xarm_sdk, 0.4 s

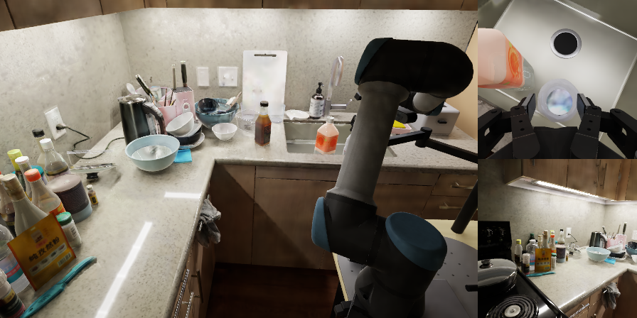R 238 -759 259, 31 -21 -93, -58 -82 0, 52. Camera 102 535 808, 44 -73 -52, -85 -52 0
arm.set_servo_cartesian([238.0, -758.6, 258.5, -179.9, -21.9, -35.2])
arm.set_gripper_position(519)

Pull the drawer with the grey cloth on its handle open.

arm.set_servo_cartesian([237.6, -756.9, 313.2, -180.0, -21.8, -35.2])
arm.set_gripper_position(520)
